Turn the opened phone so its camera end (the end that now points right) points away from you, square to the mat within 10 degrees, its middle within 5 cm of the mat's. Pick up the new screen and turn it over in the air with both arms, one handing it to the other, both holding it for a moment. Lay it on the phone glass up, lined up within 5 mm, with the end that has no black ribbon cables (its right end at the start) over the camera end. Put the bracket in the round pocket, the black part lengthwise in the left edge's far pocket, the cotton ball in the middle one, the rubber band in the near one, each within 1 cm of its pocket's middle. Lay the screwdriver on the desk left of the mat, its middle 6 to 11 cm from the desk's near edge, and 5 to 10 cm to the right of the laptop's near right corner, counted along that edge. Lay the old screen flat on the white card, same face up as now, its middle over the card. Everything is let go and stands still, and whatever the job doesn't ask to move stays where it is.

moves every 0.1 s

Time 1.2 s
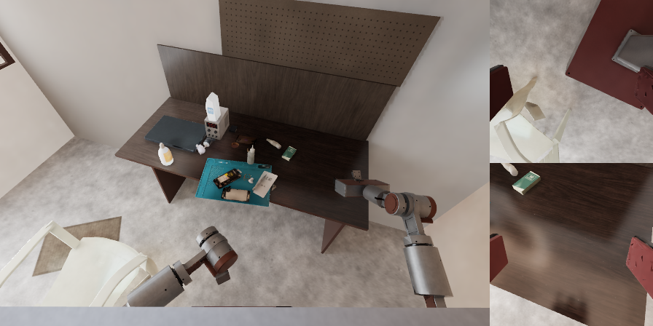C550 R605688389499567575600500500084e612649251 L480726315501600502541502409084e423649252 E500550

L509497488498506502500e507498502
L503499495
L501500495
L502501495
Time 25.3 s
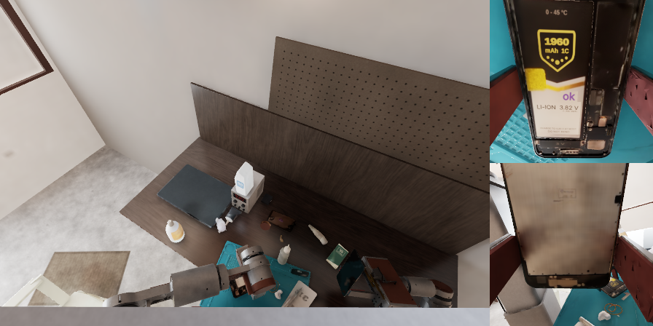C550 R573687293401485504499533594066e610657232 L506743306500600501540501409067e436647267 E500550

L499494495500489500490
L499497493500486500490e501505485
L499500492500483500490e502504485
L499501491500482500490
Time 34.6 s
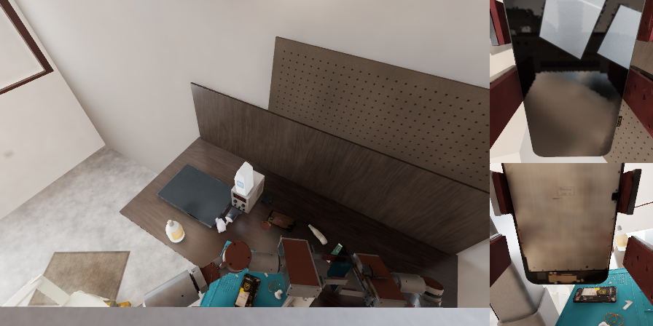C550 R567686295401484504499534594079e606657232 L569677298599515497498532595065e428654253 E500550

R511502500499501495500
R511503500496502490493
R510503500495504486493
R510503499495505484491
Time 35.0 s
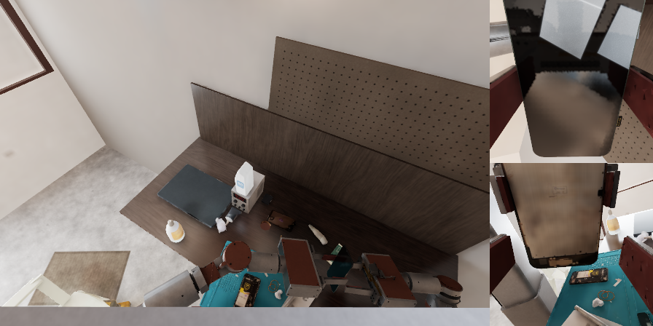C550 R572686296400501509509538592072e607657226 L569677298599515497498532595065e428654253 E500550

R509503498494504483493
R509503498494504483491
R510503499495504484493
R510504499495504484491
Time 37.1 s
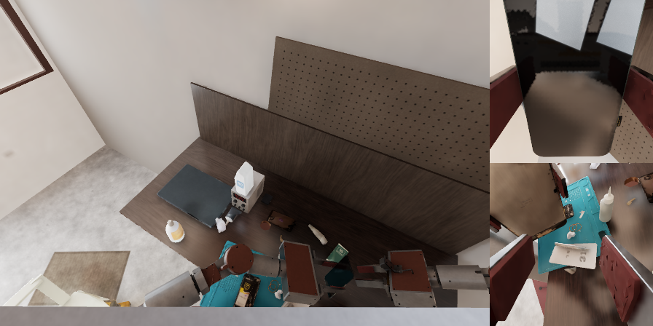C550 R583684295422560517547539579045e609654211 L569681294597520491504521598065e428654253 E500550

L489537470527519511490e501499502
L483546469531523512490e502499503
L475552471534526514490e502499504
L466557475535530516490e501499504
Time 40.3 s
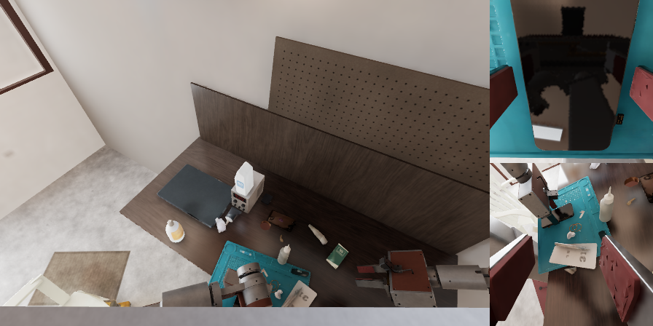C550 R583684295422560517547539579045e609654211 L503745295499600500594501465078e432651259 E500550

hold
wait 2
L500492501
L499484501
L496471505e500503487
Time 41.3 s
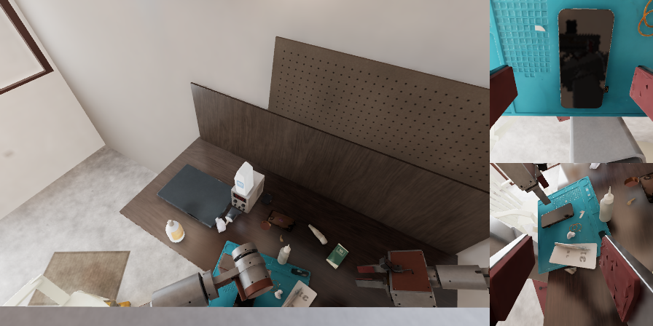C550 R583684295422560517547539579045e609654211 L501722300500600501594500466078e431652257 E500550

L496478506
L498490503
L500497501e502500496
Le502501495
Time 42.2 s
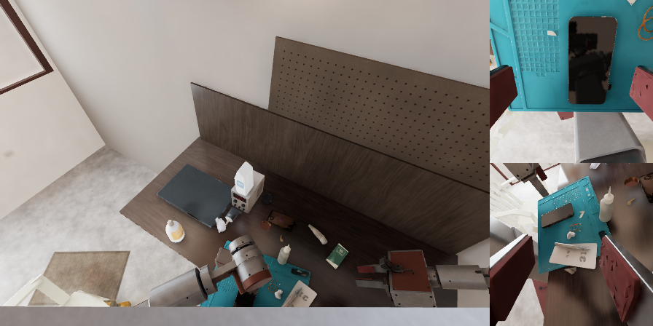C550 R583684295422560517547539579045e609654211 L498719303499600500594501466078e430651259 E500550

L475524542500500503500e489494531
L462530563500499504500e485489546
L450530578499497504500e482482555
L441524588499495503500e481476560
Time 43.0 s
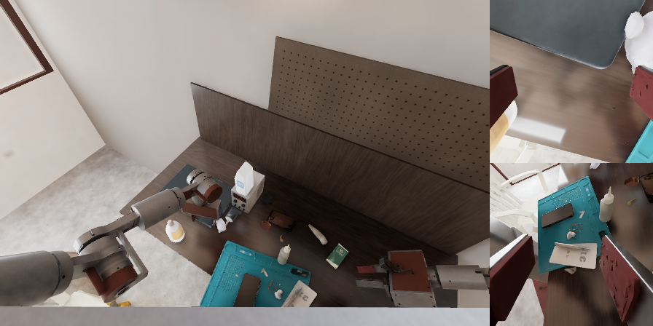C550 R583684295422560517547539579045e609654211 L455733365497600499598503481078e416633299 E500550

L461487552502491496500e488473530
L477490531502494497500e492483517
L491496512e497493507
L498499502
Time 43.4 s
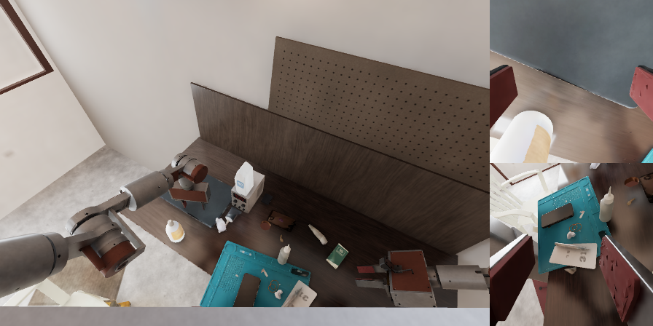C550 R583684295422560517547539579045e609654211 L447729377500600501599500488078e413626307 E500550

hold
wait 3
R497503500498500500500e499500501
R489510501495500499500e497501504
R478520502491501498500e493503506
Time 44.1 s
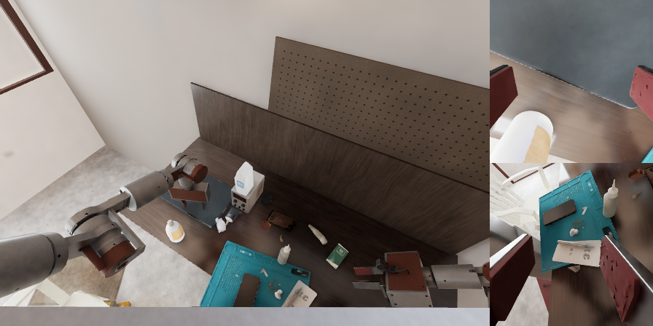C550 R580687295422562513548544576045e608654211 L447729377500600501599500488078e413626307 E500550

R468529502486501496500e490504509
R459536500483500494500e487505512
R453541498483500492500e485505514
R450545495483500488500e483505514
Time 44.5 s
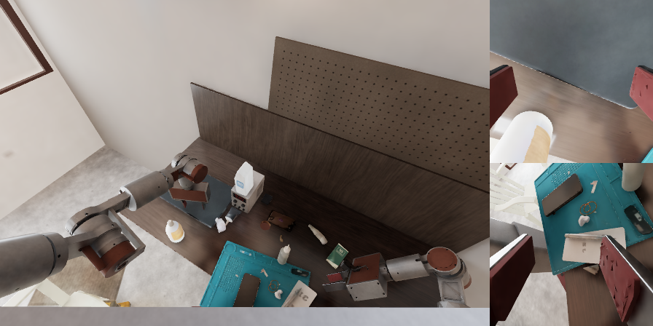C550 R565701294428569500553555564045e604656215 L447729377500600501599500488078e413626307 E500550

R450547492483500484500e483505516
R452547490486500482500e483504517
R457546490490499479500e483504517
R464544491494498477500e484503519
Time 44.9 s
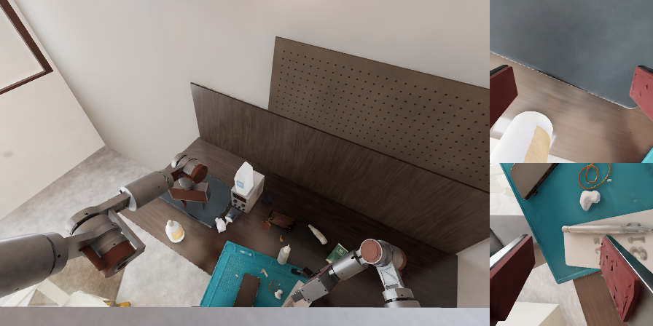C550 R544723289453586482570549551045e596658223 L447729377500600501599500488078e413626307 E500550

R471539495499498477500e485503518
R478534500503499478500e486502517
R483529505506499479500e488501517
R488523508509498481500e490501516
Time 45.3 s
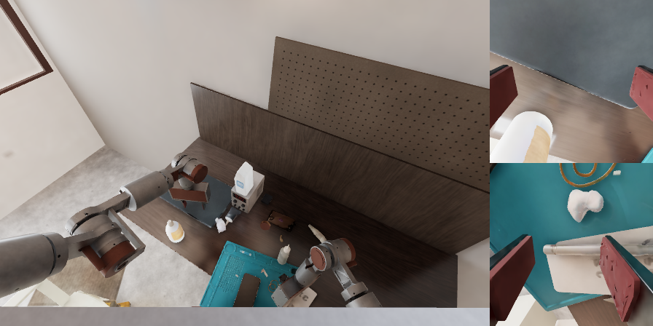C550 R535737289483598486582522553045e591659231 L447729377500600501599500488078e413626307 E500550

R492517511510498485500e492500513
R494512512509498488500e493500511
R496508510508498491500e495500509
R497504507505499495500e498500505
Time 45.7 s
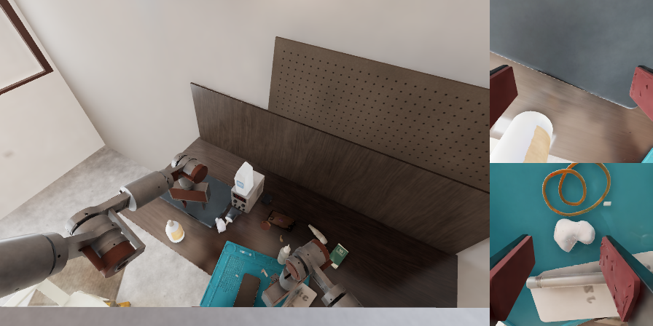C550 R533742293499600498583502556045e588659235 L447729377500600501599500488078e413626307 E500550

R499501503e499500502
hold
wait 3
R500501501500499500500
R500502501
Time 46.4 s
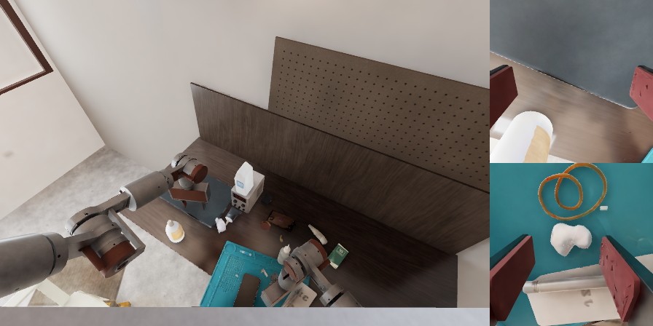C550 R533743294500600499583500556045e588659235 L447729377500600501599500488078e413626307 E500550

R499502501500499501500
R500502501
R500502501500498500500
R500502501
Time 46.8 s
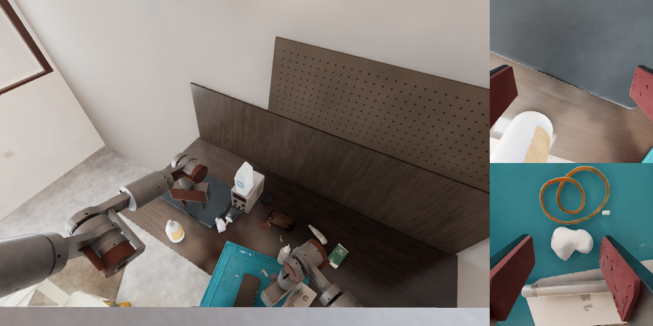C550 R533743295500600499581501558045e588659236 L447729377500600501599500488078e413626307 E500550

R499502502
R500502501
R500502501
R500503500500499500500
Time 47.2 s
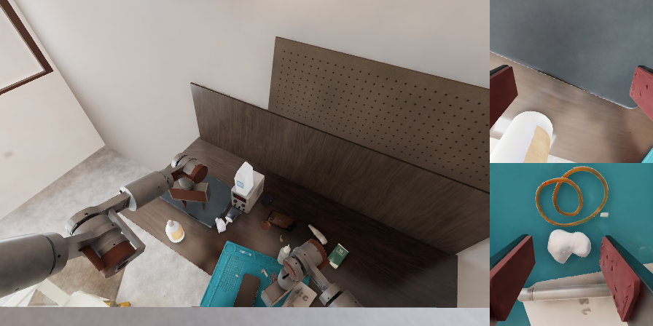C550 R533744295500600499581501558045e588659236 L447729377500600501599500488078e413626307 E500550

R499503500
hold
R500502501
R500502501
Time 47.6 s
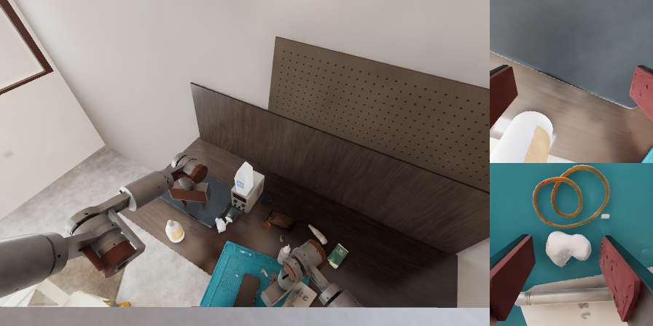C550 R533745295500600499581500559045e588659237 L447729377500600501599500488078e413626307 E500550

R500502500
R500502500
R500502500
R500502500
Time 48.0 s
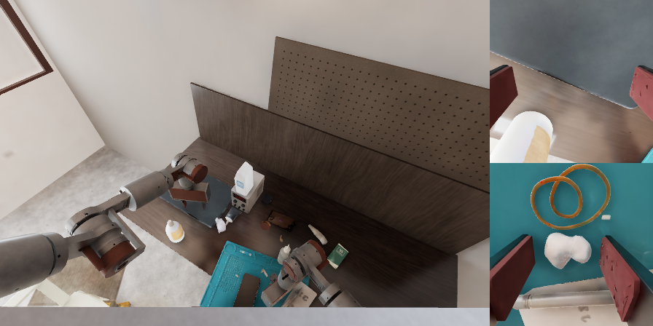C550 R533746295500600499581500559045e588659237 L447729377500600501599500488078e413626307 E500550

R500502500
R500502500
R500502500
R500502500
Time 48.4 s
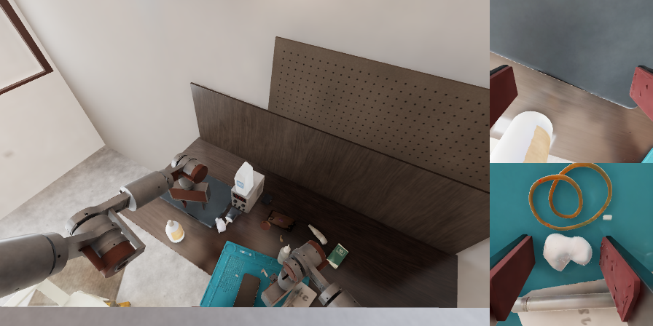C550 R533747295500600499581500558045e588659237 L447729377500600501599500488078e413626307 E500550

R500500500
hold
R500500500
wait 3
R500501500500500500480
R500501500500500500480
R500500500500500500491
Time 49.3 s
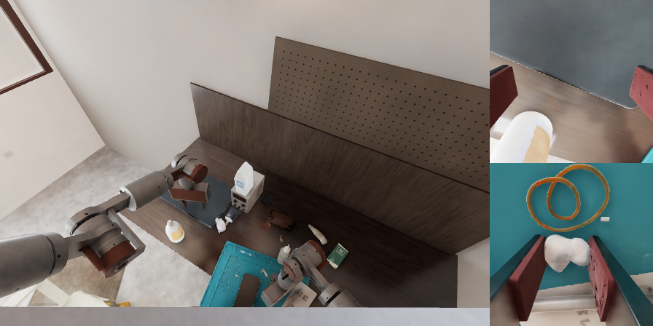C550 R533747295500600500581500558028e588659237 L447729377500600501599500488078e413626307 E500550

hold
hold
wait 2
R498490500
R497481501
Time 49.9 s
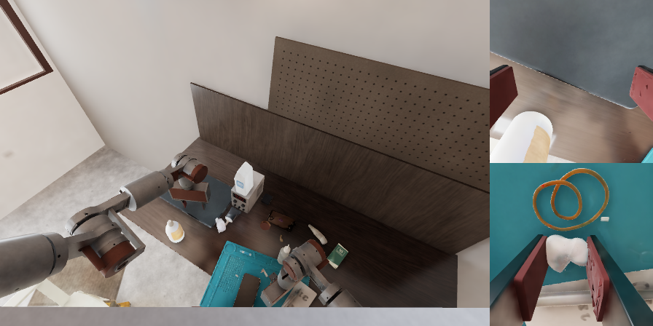C550 R533744295500600500581500559025e588659237 L447729377500600501599500488078e413626307 E500550

R495478501
R495478501
R497487501
R499497501
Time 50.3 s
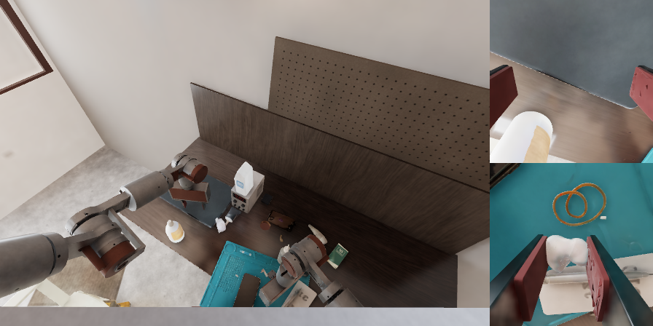C550 R531737295500600499581501559025e587659237 L447729377500600501599500488078e413626307 E500550

hold
hold
R490501501500500501500e497500504
R463502504500499505500e488498516
R433503507500498508500e476494530
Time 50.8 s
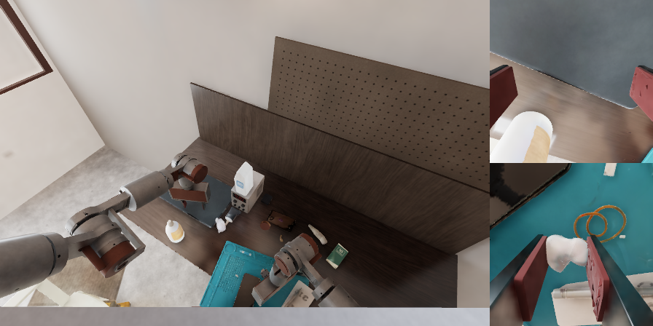C550 R525738296497600499581503559025e585658240 L447729377500600501599500488078e413626307 E500550

R414503510500497509500e466490542
R410502512501498509500e461484549
R418501515502500507500e461479550
R433501520503501504500e462475547
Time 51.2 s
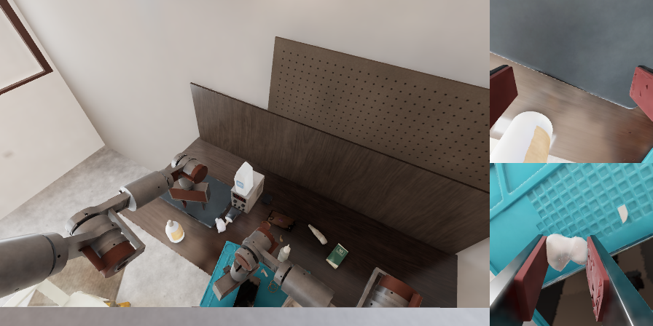C550 R486740301485599500579512560025e568651260 L447729377500600501599500488078e413626307 E500550

R451500525504503502500e466474540
R468499525504503501500e474478530
R483499519503502501500e485486517
R493499508e494495506
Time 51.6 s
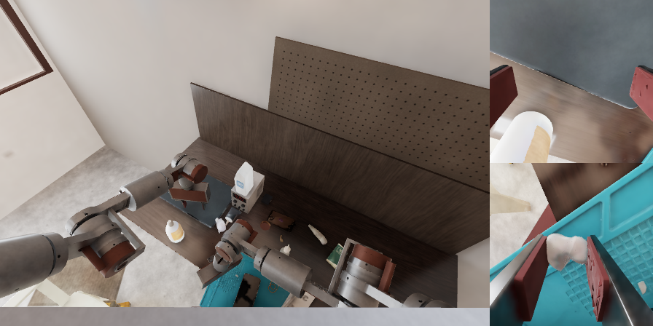C550 R474740310483598505581511557025e559644272 L447729377500600501599500488078e413626307 E500550

R499499502
hold
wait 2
R499504499
R498507498
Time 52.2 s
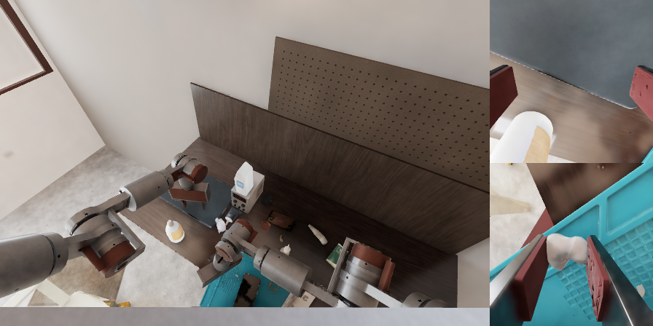C550 R474741310483598506582511557025e558643272 L447729377500600501599500488078e413626307 E500550

R498509499
R497510499e487499487
R499505500500500500518e490500488
R499501498500501500518
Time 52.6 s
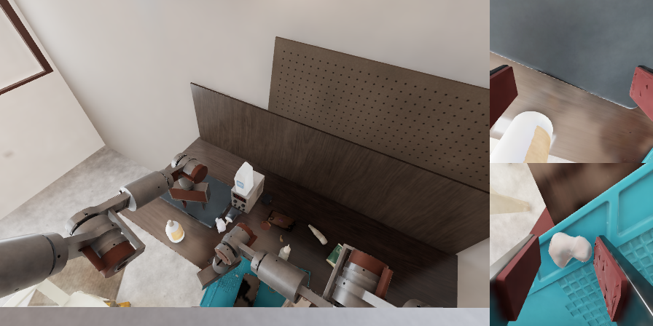C550 R476742309483598505581511558040e557641269 L448727377500600501599500489078e415624305 E500550

R500500499500500500506
hold
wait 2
R501493500
R503487500
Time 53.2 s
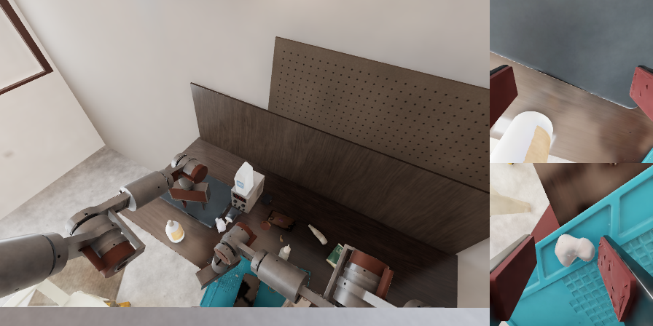C550 R475739309482598506581511558043e559641269 L448727377500600501599500489078e415624305 E500550

R508476500500500500482
R512467501500500500482
R511474500500500499484
R507483500500500499490e507504496
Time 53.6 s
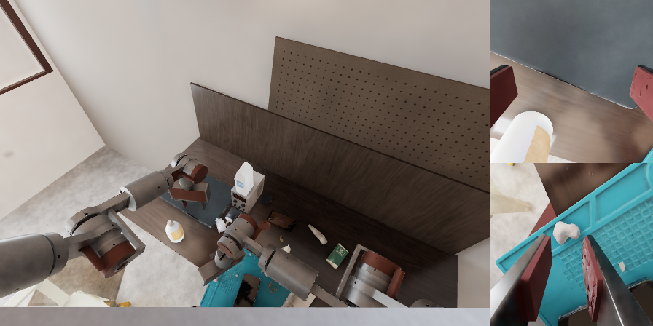C550 R479728309483598506581511558020e565644269 L448727377500600501599500489078e415624305 E500550

R503492500e502503495
R501498500
hold
hold
R528510503499501497500e518507499
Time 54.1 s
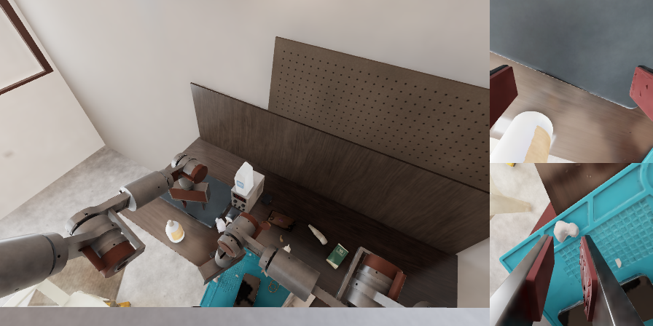C550 R479727309483598506581511558017e565644268 L448727377500600501599500489078e415624305 E500550

R591530509496504491500e555518498
R640542509494507486500e582522495
R621532503495506487500e571515493
R557513499498502494500e533505496
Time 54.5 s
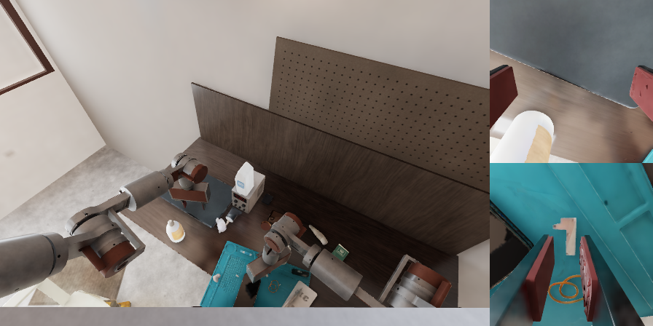C550 R525740313500600500586500551017e591651267 L448727377500600501599500489078e415624306 E500550

R512502500
hold
hold
hold
R498503499500498500500e498500500
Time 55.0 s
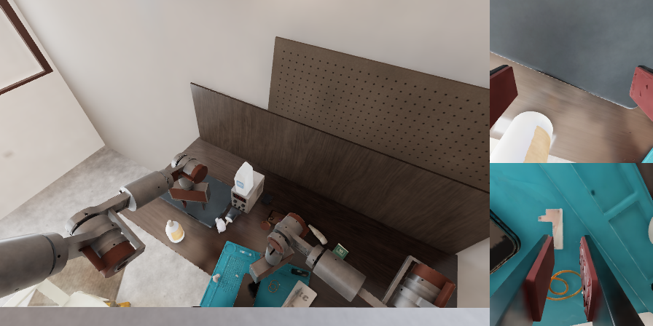C550 R526741312500600500585500552017e592651267 L448727377500600501599500489078e415624305 E500550

R497510497500494500500e497500501
R497511497500493500500e497500501
R499505499500497500500e498500500
hold
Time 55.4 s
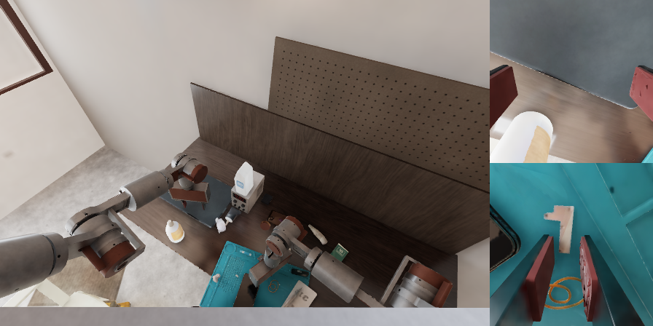C550 R526744311500600500582500558017e592651267 L448727377500600501599500489078e415624305 E500550

hold
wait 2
R499501500
R498501501
R499501501500499500500
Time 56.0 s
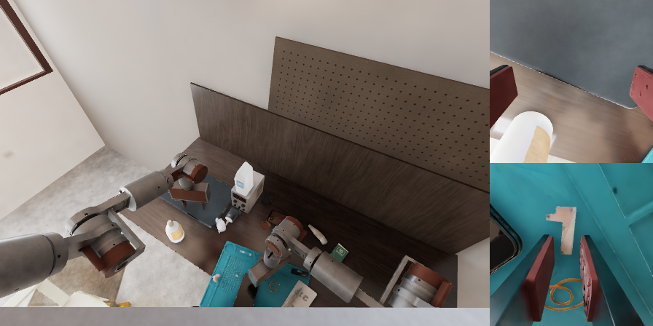C550 R525744311500600499582500558017e591651267 L448727377500600501599500489078e415624305 E500550

hold
R500501500
R499502500e495501495
R499502500e495501494
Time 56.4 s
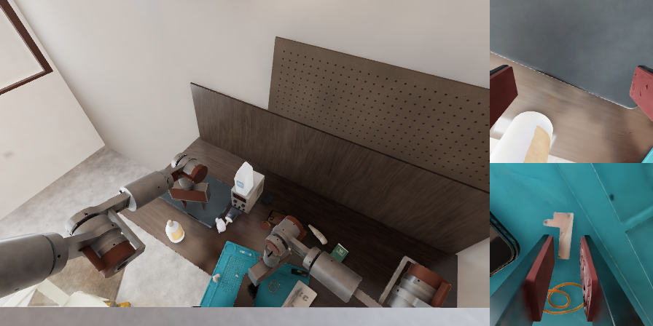C550 R525744312500600500581500558017e590651266 L448727377500600501599500489078e415624305 E500550

R500501500
R500502499
hold
R500500500
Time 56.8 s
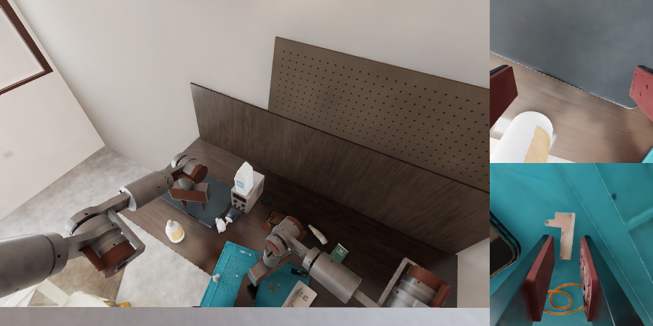C550 R525744312500600500582500558017e590651266 L448727377500600501599500489078e415624305 E500550

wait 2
R500500499
R500499499
hold
R500500500
R500501500
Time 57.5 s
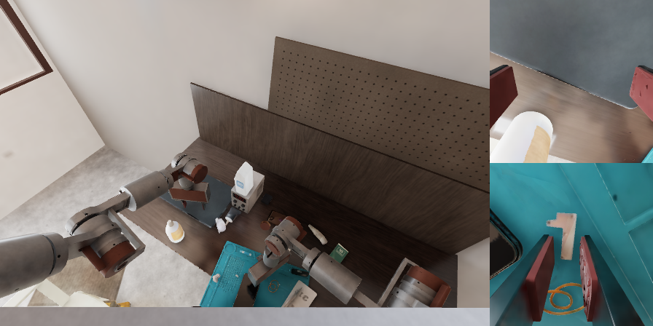C550 R525744312500600500581500558017e590652265 L448727377500600501599500489078e415624305 E500550

R501501500500500500482
R500500500500500500482
R500500500500500500494
R500501500500500500494
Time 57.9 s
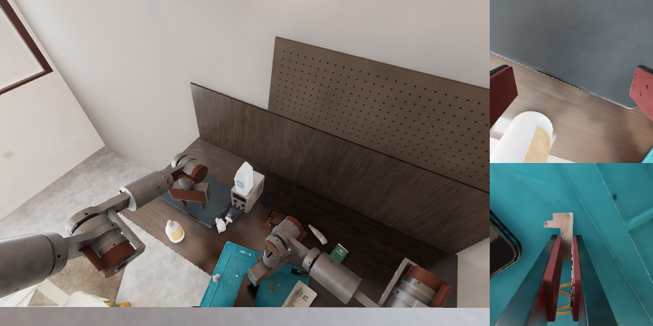C550 R525744312500600500581500558006e590652265 L448727377500600501599500489078e415624305 E500550

R500501500500500500494
R499493500
R499486501
R498484502
R497484502
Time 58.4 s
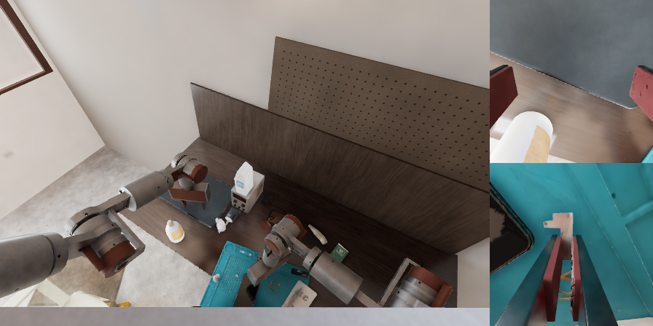C550 R524740311500600500581500559006e590652266 L448727377500600501599500489078e415624305 E500550

R498490501
R500497501
hold
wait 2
R496501504e496499503
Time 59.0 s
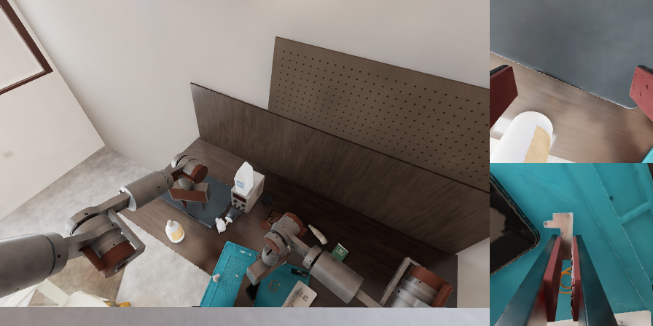C550 R524738311500600499581500558006e589651266 L448727377500600501599500489078e415624305 E500550

R485502513501503502494e487495508
R471502524502505503494e476491514
R461503532503506504494e465486519
R454501535504507505494e460482520
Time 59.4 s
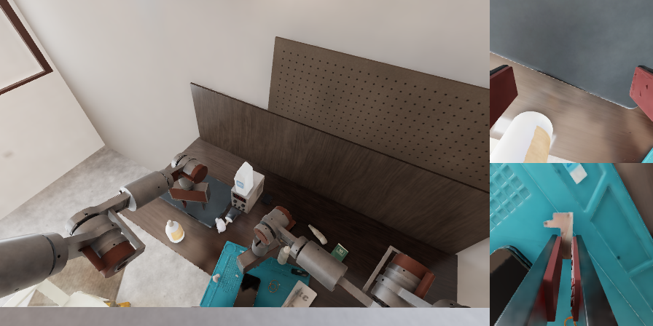C550 R512740322496600503586502552006e579647272 L448727377500600501599500489078e415624305 E500550

R452499534505507505494e458479520
R454497530504506504494e458478518
R461496524504505503494e462478514
R470496517503504503494e472482509
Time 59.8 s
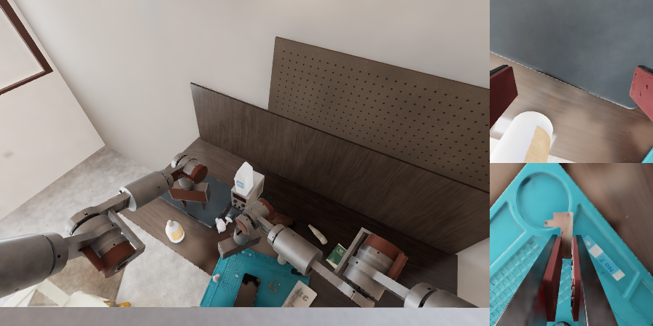C550 R495740333491599509590504544006e564639279 L448727377500600501599500489078e415624305 E500550

R482497509502502502494e483489505
R492498504e493495502
R498500501
hold
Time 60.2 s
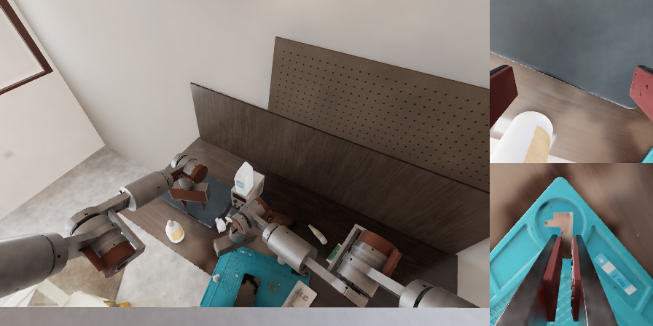C550 R492739335490599510590505543006e560637280 L448727377500600501599500489078e415624305 E500550

hold
hold
R498503501
R497505501
R497506501
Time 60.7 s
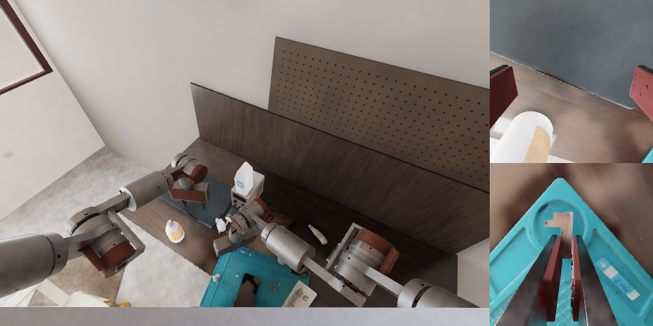C550 R491741335490599511590505542006e559636280 L448727377500600501599500489078e415624305 E500550

R498508501
R499506501
R499502501500499500514
R499500500500499500511
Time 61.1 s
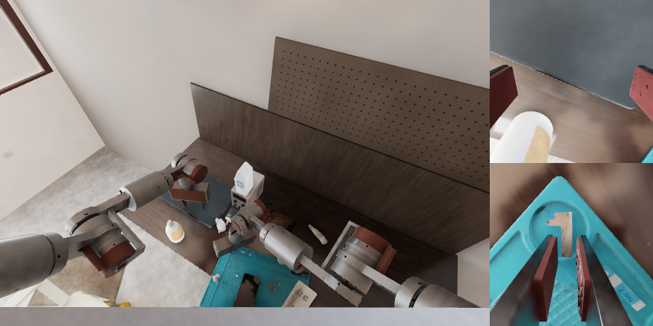C550 R491743335490599511590504543015e557634280 L448727377500600501599500489078e415624305 E500550

hold
hold
hold
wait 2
R502493499500500500510
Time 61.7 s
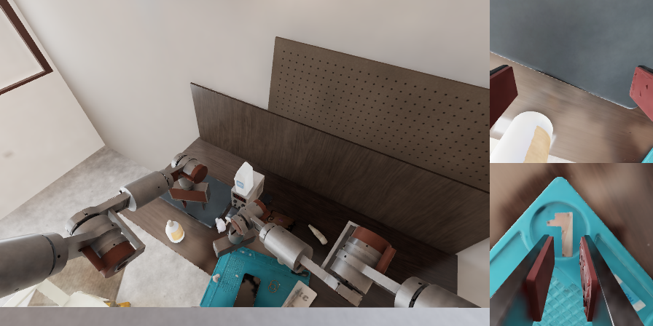C550 R490742335490599511590505544020e557635280 L448727377500600501599500489078e415624305 E500550

R503486498500500500510
R504485497500500500522
R504485497500500500519
R503491498500500500506
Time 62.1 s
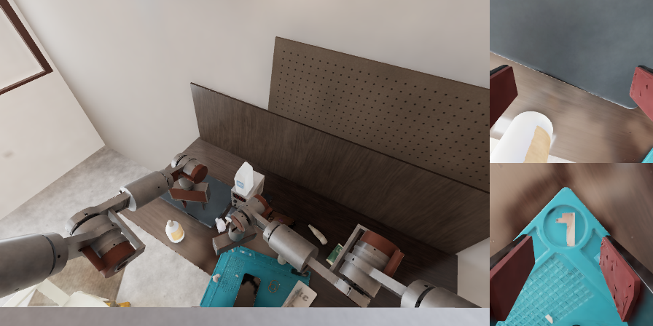C550 R491735335489599511590505544045e562637280 L448727377500600501599500489078e415624305 E500550

R502498500
hold
hold
hold
R498500494499502501500e500503495
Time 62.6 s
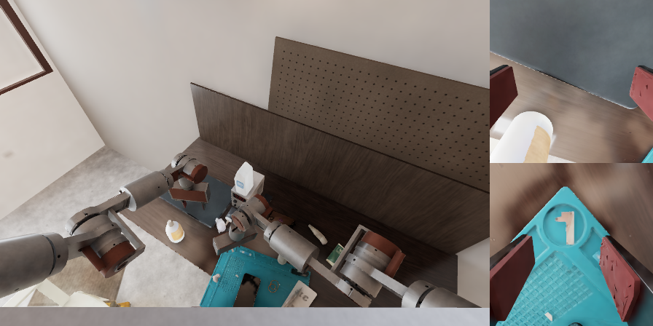C550 R491735335489599511590505543045e563639278 L448727377500600501599500489078e415624305 E500550

R495500479497508503500e501510481
R497501464494517505500e502518463
R508502457493525505500e504523448
R526503458492532503500e506523438
